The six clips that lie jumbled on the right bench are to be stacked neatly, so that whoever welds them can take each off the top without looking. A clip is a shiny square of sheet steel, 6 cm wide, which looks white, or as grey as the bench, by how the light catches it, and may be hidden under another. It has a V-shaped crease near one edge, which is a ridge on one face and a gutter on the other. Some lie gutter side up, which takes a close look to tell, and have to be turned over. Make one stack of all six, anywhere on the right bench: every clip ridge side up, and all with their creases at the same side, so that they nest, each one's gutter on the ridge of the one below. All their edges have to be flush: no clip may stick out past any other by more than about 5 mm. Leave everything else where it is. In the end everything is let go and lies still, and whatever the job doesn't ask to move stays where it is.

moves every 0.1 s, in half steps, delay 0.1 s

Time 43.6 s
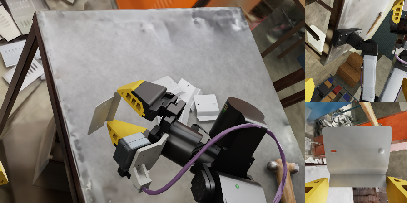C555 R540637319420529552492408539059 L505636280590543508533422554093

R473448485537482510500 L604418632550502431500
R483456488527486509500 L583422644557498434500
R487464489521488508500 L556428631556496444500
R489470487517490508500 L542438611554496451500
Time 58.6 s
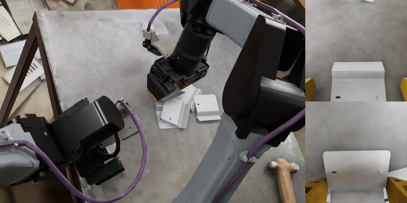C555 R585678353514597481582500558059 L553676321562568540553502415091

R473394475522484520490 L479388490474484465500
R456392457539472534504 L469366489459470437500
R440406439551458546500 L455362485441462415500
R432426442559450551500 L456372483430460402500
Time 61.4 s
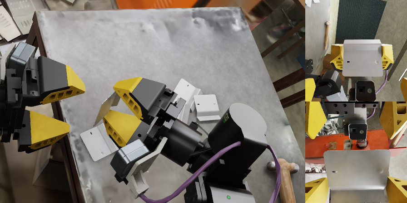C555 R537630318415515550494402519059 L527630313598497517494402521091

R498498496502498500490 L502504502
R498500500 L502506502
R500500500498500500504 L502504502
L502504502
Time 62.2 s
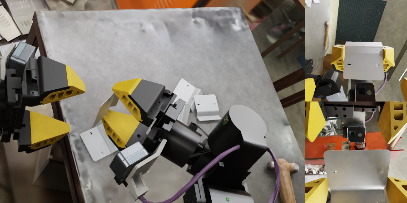C555 R536630317414514549494402518059 L527630313598497517494402521091

R502502502498502500490 L542482507504496496500
R502502502 L553478510506494497500
R502502502498502500504 L554492502504494498500
R500502502 L547514497
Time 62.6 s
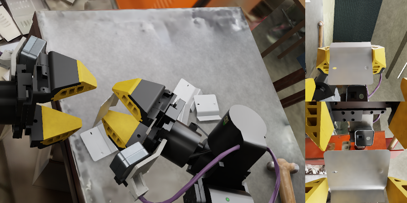C555 R536630317414514549494402518059 L531625314598493517490402517091

R500502502498502500490 L530528503497494506500
L519528508497494506500
R502500502498502500504 L515520512498494504500
L513516511500496504500
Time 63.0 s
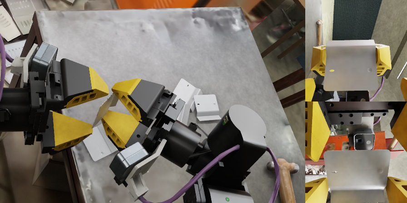C555 R536630317414514549494402518059 L534626312598493518490402517091

R502500502498502500490 L513516509
L513516509
R502500500498502500504 L511516507
L508512503
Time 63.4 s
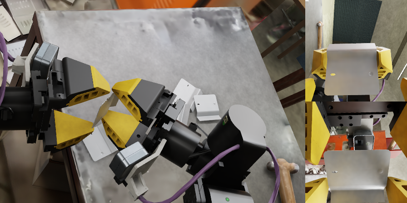C555 R536630317415515550494402519059 L535627314598494519491402518091

R500498500500500500490 L506506501
hold
R500496500502500500504
R500496500
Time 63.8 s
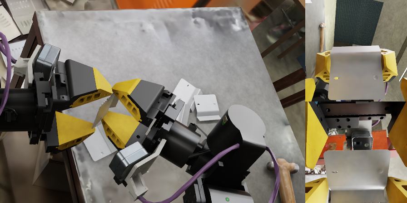C555 R536630317415515550494402519059 L535628314598495520492402517091

R500496500502500500490
R500496500
R500496500502500500504 L500500498500500500461
L500500498500500500461
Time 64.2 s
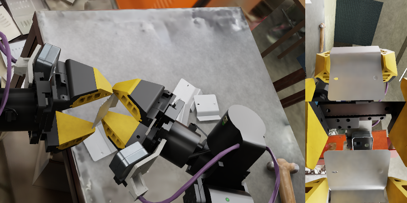C555 R536630317415515550494402519059 L535628314598495520492402517073

R500496500502500500490 L500500498500500500479
L498498498500500498493
R500498500502500500504 L498496498500500498493
L498496500500500498494
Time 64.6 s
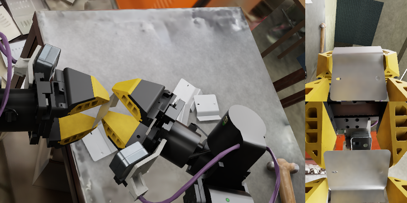C555 R536630317415515550494402519059 L535628314598496519492402517059

R500498500502500500523 L498498498500500498504
R500498500502500500523 L498498498500500498490
R513498493500500500515
R525496489 L498498500500500498504
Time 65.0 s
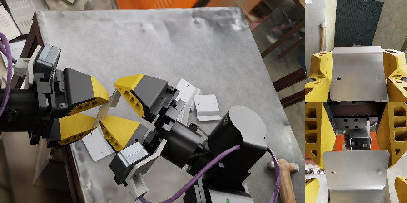C555 R536630317415515550494402519081 L535628314598495520492402517059

R544506499486508497500
R551516510472514495500
R557542528449526492506 L500508500505498507500
R564564543431538490506 L502516500511496513500
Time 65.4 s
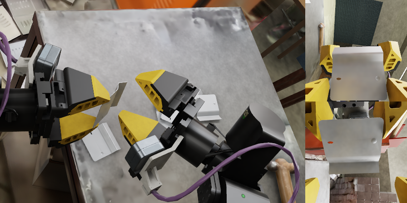C555 R546629322423522559494404528083 L535627314598494520491402516059

R573580550421548483500 L506538503529490529500
R586588556420554477500 L510556505543486545500
R595594553419558471500 L511572507561488565500
R601596547417560469500 L511576509574490576500
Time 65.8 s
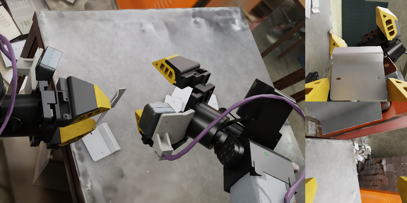C555 R557639332441551563497421561086 L537636313597507524507400501059

R604596539417558465500 L510570515583498585500
R605594532420556461500 L508562515587506588500
R604594523420552457500 L504560515587516592500
R601594513420550455500 L501568512582524597500
